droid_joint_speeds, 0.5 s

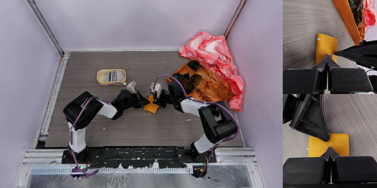R joints 22 91 38 10 -35 -30, 304 -93 44, 34 76 -56, 92 -40 2, 0. L joints -42 114 43 47 11 -52, 312 -54 37, 54 -75 -38, -25 -58 78, 0. Camera -158 -29 966, 49 1 -87, -1 -100 -2

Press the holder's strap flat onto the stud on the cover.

[-0.04, -0.21, 0.15, -0.37, -0.04, -0.03, 1.00, 0.00, 0.01, 0.00, 0.02, 0.01, 0.01, 1.00]
